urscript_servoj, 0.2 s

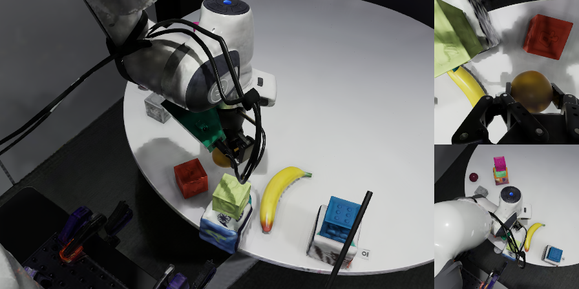R joints -8 15 2 -143 -4 158 14, 467 -46 79, -1 -1 -100, 28 96 -1, 60. Camera 17 -341 754, 53 37 -77, 58 -82 0
servoj([-0.1394, 0.2581, 0.0395, -2.4969, -0.0715, 2.7571, 0.2460])
rq_move(81)

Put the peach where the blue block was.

servoj([-0.1533, 0.2214, 0.0562, -2.5322, -0.0395, 2.7576, 0.2204])
rq_move(199)
